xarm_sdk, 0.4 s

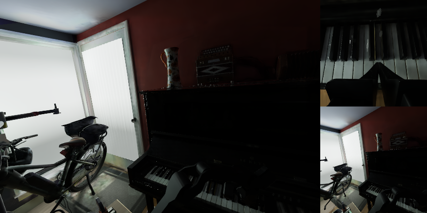R 480 -253 33, 47 9 -88, 15 -99 -3, 0. Camera -120 -323 630, 73 66 -20, 65 -75 -10
arm.set_servo_cartesian([480.1, -253.0, 32.7, -178.3, -28.4, 7.8])
arm.set_gripper_position(0)

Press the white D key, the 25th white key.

arm.set_servo_cartesian([471.8, -258.5, 13.6, -178.4, -28.4, 7.3])
